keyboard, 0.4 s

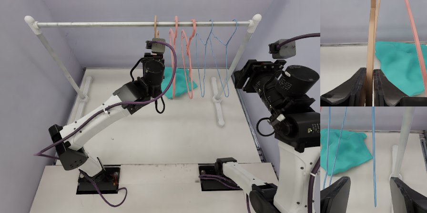R 295 377 366, -3 18 98, 100 0 3, 44. L -19 438 475, 1 8 100, 100 4 -1, 6. Camera 851, 1 86 52, 100 -2 0

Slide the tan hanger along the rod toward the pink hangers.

L> d2 f7 x6
